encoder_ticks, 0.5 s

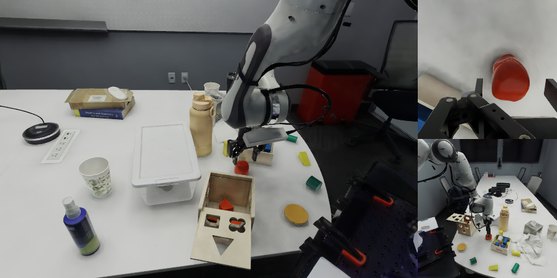R joints 11 48 -13 -120 34 164 -6, 530 -57 63, -1 -1 -100, 44 90 -1, 73. Camera 180 496 611, 57 -59 -58, -70 -72 4
2174,2591,1904,685,2434,3918,1985,73

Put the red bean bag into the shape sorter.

2162,2597,1915,691,2435,3926,1983,73
